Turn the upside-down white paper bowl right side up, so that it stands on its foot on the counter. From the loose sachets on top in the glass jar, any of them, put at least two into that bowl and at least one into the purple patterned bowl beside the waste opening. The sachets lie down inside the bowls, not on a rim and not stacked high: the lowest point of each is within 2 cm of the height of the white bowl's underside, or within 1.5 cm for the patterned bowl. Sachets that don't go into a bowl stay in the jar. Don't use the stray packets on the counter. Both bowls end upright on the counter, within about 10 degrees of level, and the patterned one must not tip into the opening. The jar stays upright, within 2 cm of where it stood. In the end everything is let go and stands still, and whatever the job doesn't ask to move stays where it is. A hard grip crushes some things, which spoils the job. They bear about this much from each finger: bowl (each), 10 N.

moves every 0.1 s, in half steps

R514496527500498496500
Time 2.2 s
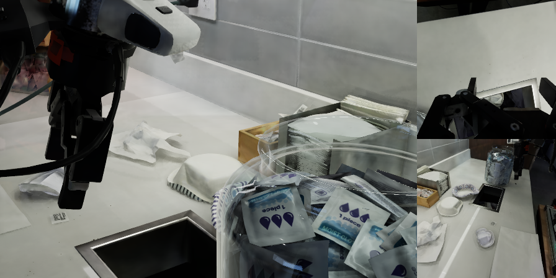C521 R465561372471596504462485591087e379448334

R530492552500498491500
R543490577501496487500
R538490571500498489500
R540490576502498490500
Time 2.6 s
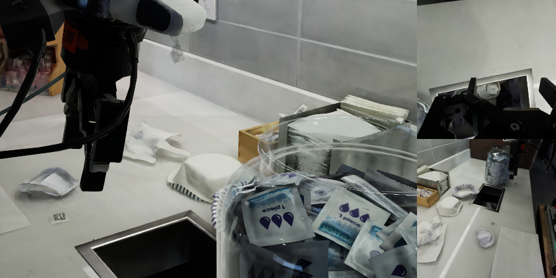C521 R469560380477597503458488590087e381448335

R545488581502500490500
R551486589503500488500
R541488574502500490500
R543490577502500490500
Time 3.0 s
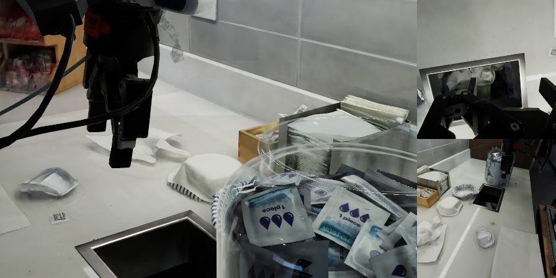C521 R474559390483599503456490589087e384448339

R545490581502500490500
R551488591503500488500
R542490575502500490500
R543492577502500490500
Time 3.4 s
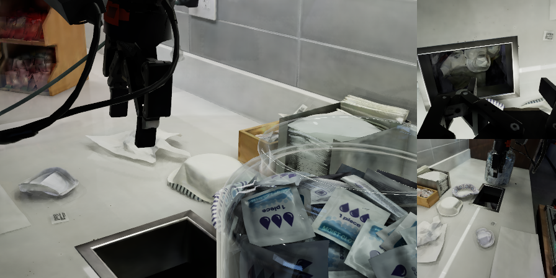C521 R480557400490599504454492588087e388449342

R546492580502500490500
R553492590501500488500
R543494573500500491500
R545498576500500491500
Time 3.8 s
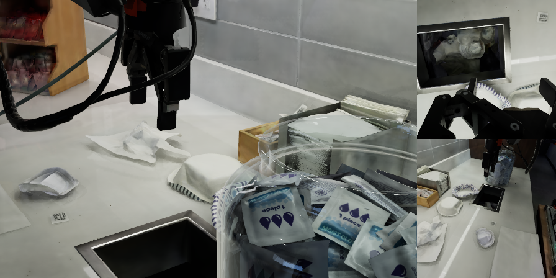C521 R485556411495600505452493588087e393450346

R549500577498500490500
R555498585499500487500
R548500568498500490500
R549500570497498488500
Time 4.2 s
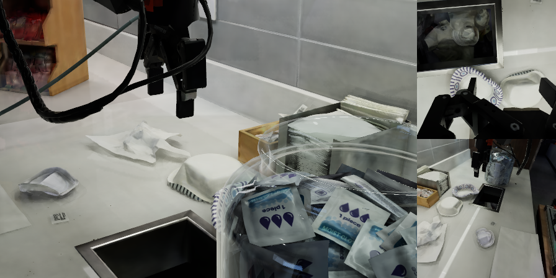C521 R490556421499600506451494587087e398451351

R553500575497498488500
R557498580496498486500
R548500568497500488500
R545502563498500490500
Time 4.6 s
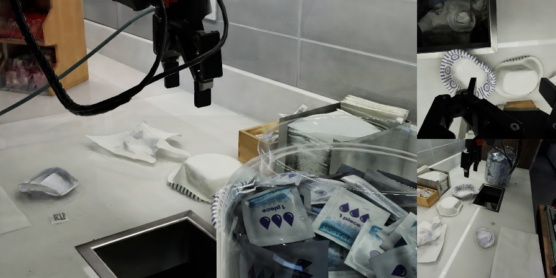C521 R495556430504600506450496587087e402453355

R541502554498500490500
R539500548497500493500
R535498544497500493500
R530498537497500493500
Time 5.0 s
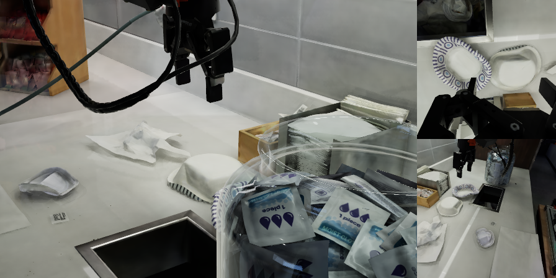C521 R500556438507600507449498586087e406455359

R527498532497500493500
R523498527498500495500
R522498525498500495500
R521498523498500495500
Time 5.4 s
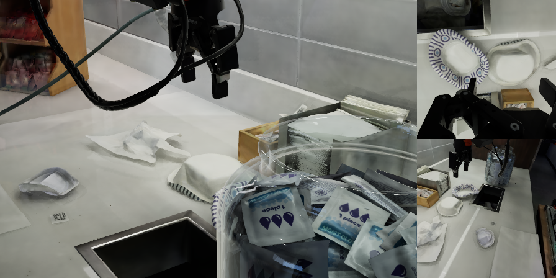C521 R501556441508599507449498586087e407456361

R521500523498500495500
R518500521498502495500
R515500515
R513500510
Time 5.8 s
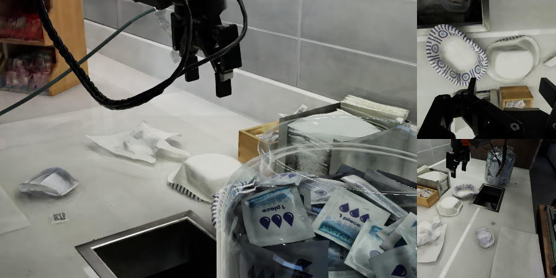C521 R503556443509599507449499586087e409457363

R512498508
R511498506
R507498506
R504500505
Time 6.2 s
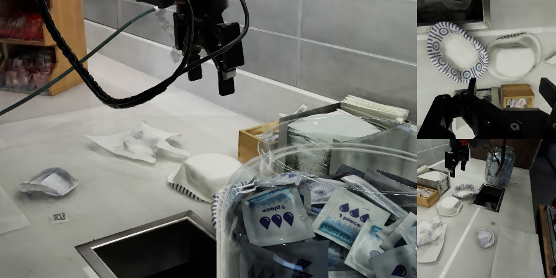C521 R504556443510599506449500586087e409458363

hold
hold
hold
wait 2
R504524514500492500491
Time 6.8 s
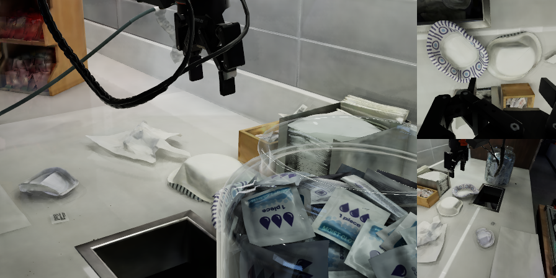C521 R504556444511599506449501586087e409458363

R508548532500486500491
R512566543500480500492
R516580552502476499492
R519582553502474499492
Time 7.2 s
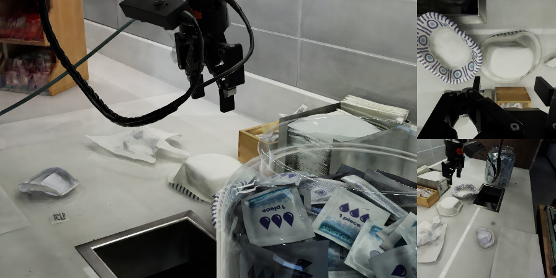C521 R505565449511599506444501583074e413461367

R520574550502474499493
R516552537502480499500
R516540532501482497491
R515532528501484497491
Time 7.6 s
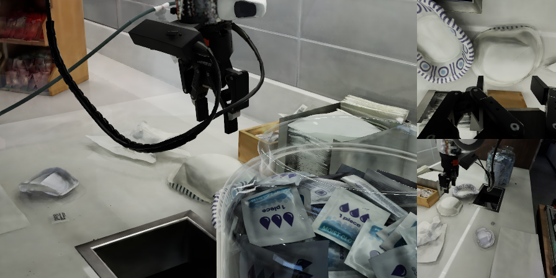C521 R506574454510599507438500579069e418466372

R513528525501484497493
R511528524502486499500
R511524519500486500500
R510520517500488500500
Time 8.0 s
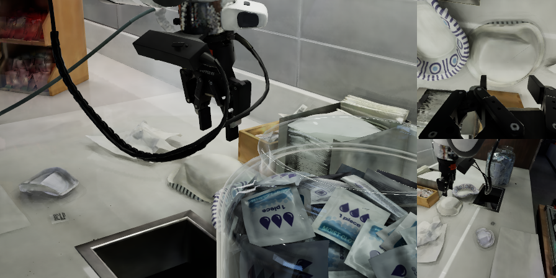C521 R507578457510599508435501576061e420469374

R509518516502488499500
R508516514502488499500
R508516512502488499500
R507514510502490499500
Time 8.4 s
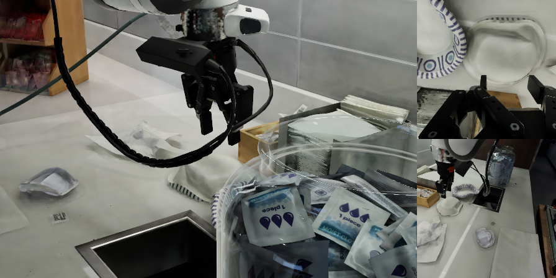C521 R508581460510599508432501573061e422471376

R506510508502492499500
R505506506502494499500
R503502503500494500500
R503500503500494500500
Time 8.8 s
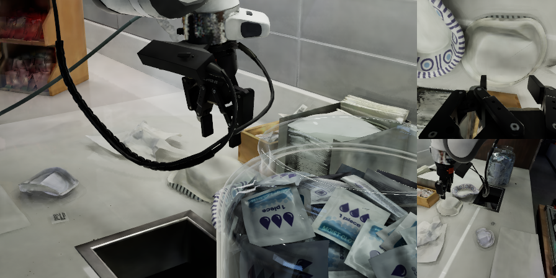C521 R508582460510599509432501573061e423471376

R503498501500494500500
R503500501500494500500
hold
hold
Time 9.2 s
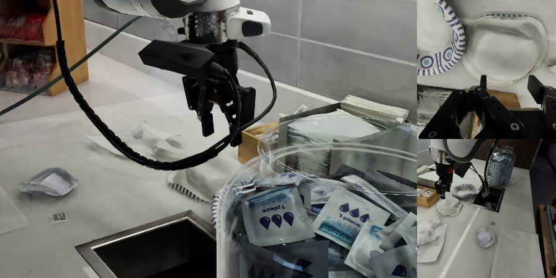C521 R508582461510599509430501572061e423472376

hold
hold
hold
hold
R520512515
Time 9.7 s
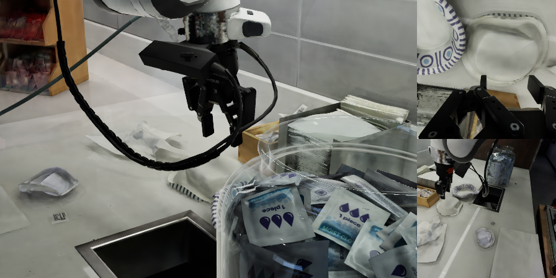C521 R509582461510599509430501571061e423472377

R539526533
R551536545
R546554541
R535566530
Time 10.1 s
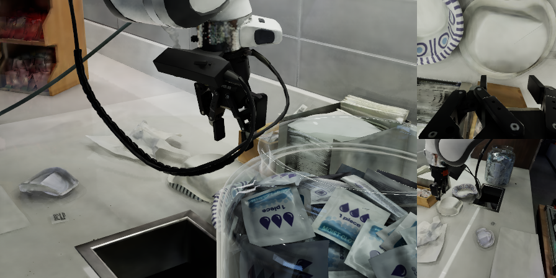C521 R514587466511599510430501571061e427478380

R511560510
R490548493
R470524476499496498500
R454506461501494497500
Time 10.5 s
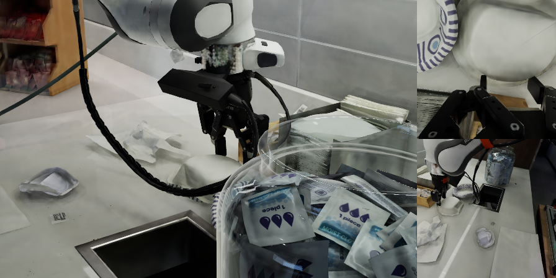C521 R514595466509599509429500571061e429482382

R437498447501492497500
R424490433501490497500
R418484425500488500500
R416482419500488500500
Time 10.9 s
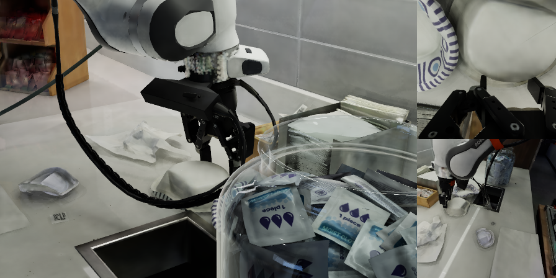C521 R508596461510599509426501567061e427477380

R421482421502488499500
R428482427502490499500
R436484434502492499500
R449486450
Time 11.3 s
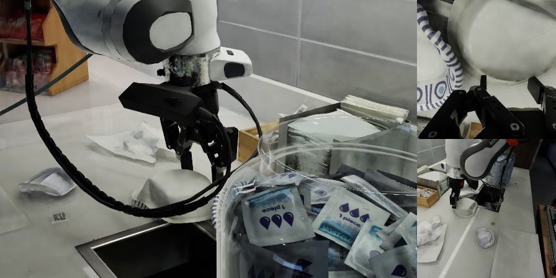C521 R500595452509599509422501563061e422470374

R457488458
R462488464503496501500
R466490467
R468488468
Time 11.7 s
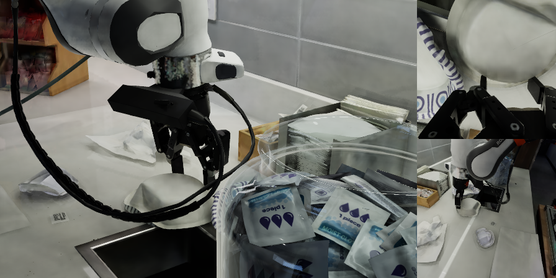C521 R496595448509599509421502561061e420467372

R469488470504498500500
R468488473
R468488473504498500500
R470488476
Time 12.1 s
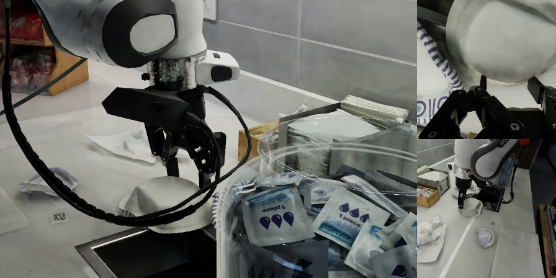C521 R495595445509599509420502560061e419466371

R474488481
R478488486
R482488488
R483490490
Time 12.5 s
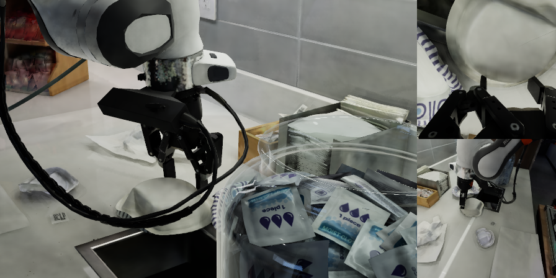C521 R493595444509599509420501559061e418465370

R485490491
R488492492
R494494496
hold
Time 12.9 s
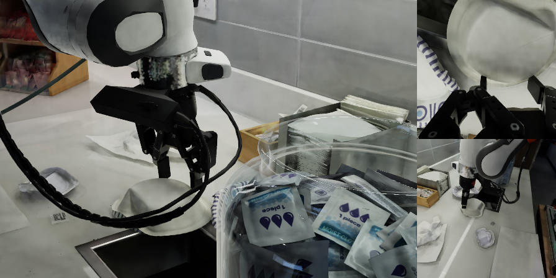C521 R492594443508599511420500560061e416463368

hold
R503504503
R503504503
R503504503
R503504503
R503504503
R503504503
R503504503
R503504503
R503504503
R503502503
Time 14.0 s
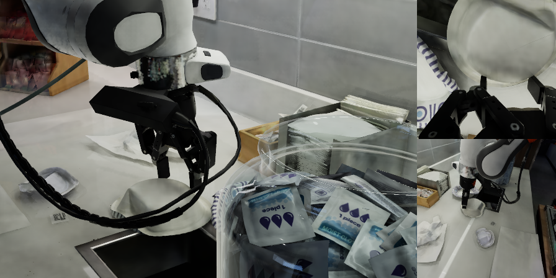C521 R491594443508599511420500560061e416463368

R503502503
R503500503
R503500503
hold
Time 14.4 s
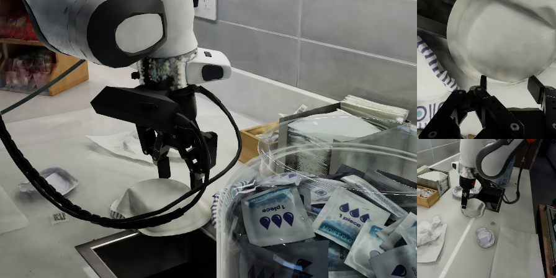C521 R492594443508599511420500560061e416463368

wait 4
R495498494
R491498489
R491498489
R486498484
R482498479
R481498478
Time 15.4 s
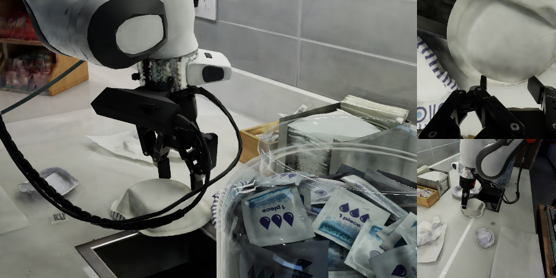C521 R492594443508599511420500560061e417463368

R481496476
R478492475
R479490477
R480488480
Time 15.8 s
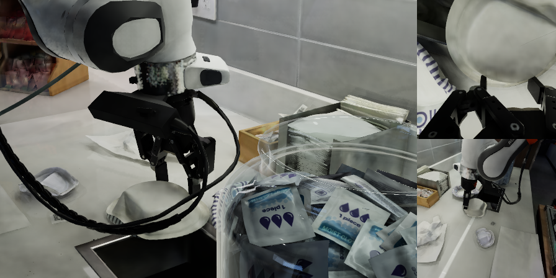C521 R491595441508599510420500560061e416463368

R482488484
R485488485
R485490487
R488490488
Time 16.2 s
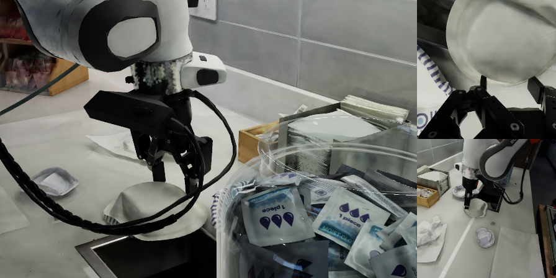C521 R490595440508599510420500560061e415462367

R490492491
R496494495
hold
hold
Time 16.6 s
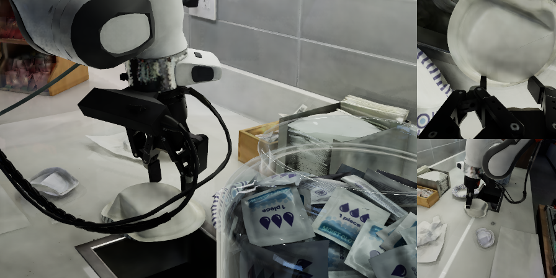C521 R488593439509599511420500560061e414461366

R502504504
R502504504
R502504504
R502504504
R502504504
R503504503
R503504503
R503504503
R503504503
R503502503
R503502503
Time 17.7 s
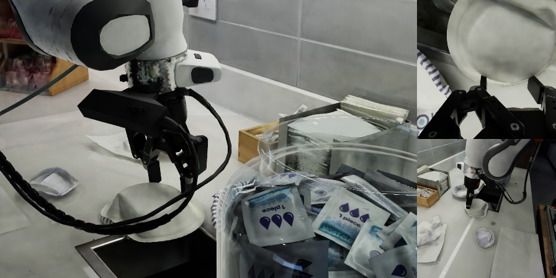C521 R488594439508599511420500560061e414461366

R503500503
R503500503
hold
hold
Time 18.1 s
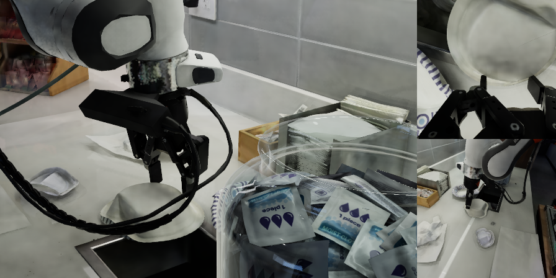C521 R489594439509599511420500560061e414461366

hold
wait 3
R499466498508512508500
R501434497515524515500
R499428472522532521509
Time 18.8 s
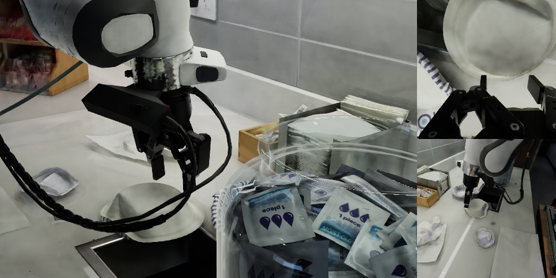C521 R490591440506599516425494566062e414460365

R493430444523536523509
R484446420524536524512
R473460405524536524505
R464468400524538524510
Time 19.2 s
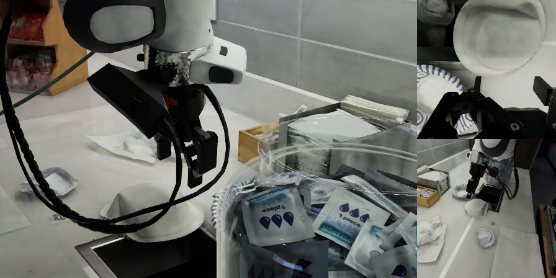C521 R492584433499596528438478576075e411457359

R462470401524538524506
R461470402524538524510
R461470403525538526505
R461488417527538525507
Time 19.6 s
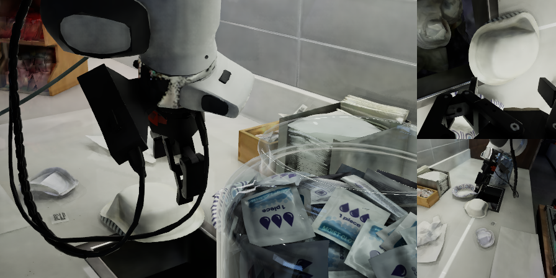C521 R490581419494590543461458582085e406454352

R463508431527538525500
R462536453527538525500
R461556471525538526500
R465562491524528520500
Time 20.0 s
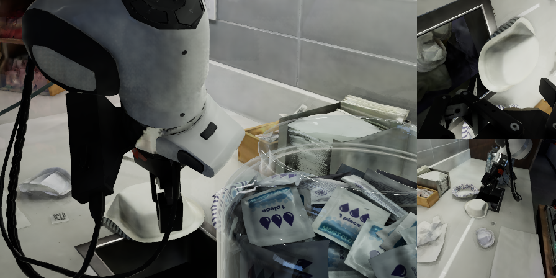C521 R486586413494582557484443580087e407454350

R472564506523516516500
R480554520525508511500
R487544525526502508500
R496528519520502506500
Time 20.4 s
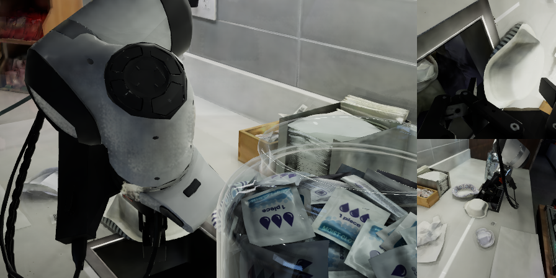C521 R483593416492574567491433573087e413457351

R500518520522500505500
R501510522524500505500
R499508522526500504500
R498508516519500503500
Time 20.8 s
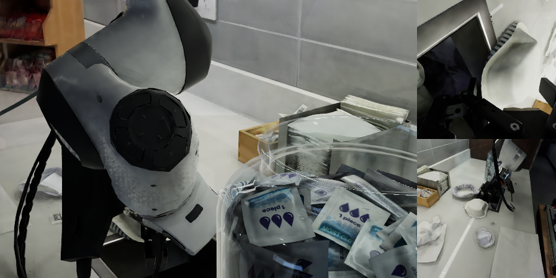C521 R483595419492566575492424565087e418459352

R498506514517500503500
R496504515517500503500
R495502518519500504500
R493502518519500504500
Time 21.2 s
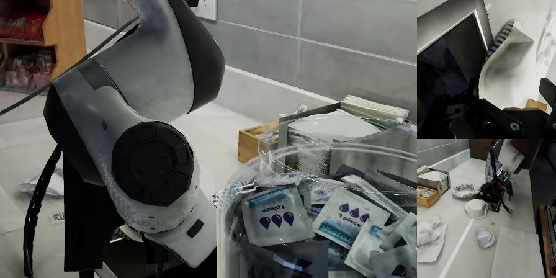C521 R483595422491558581492419558087e422461352

R494504511515500504500
R496504506508500503500
R496504502
R494502501
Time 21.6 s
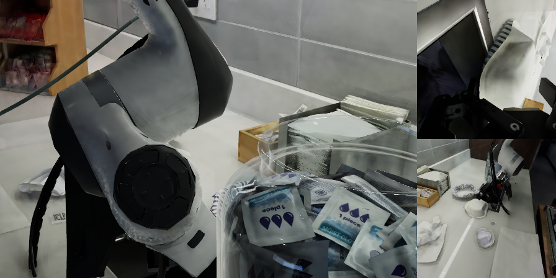C521 R483596423491555583493416554087e424462352

R494500501
R493500499
R493500499
R495500498
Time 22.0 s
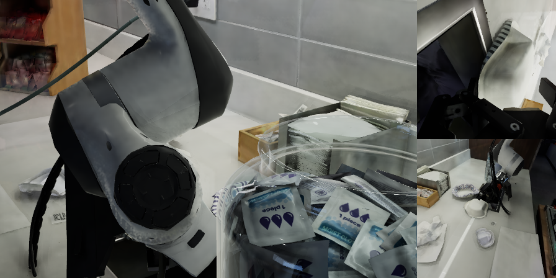C521 R483596424491554583493416554087e424462352

R495502498
R495500498
R497500497
R497500497
R497500497
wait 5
R500476504505500502500
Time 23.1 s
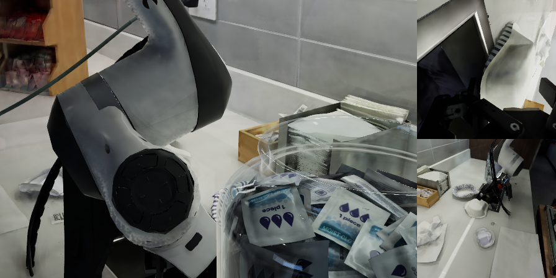C521 R483596423490554583493416554087e424463352

R500454509512500501500
R501426513514500502500
R502408514516502502500
R500394524509504500500
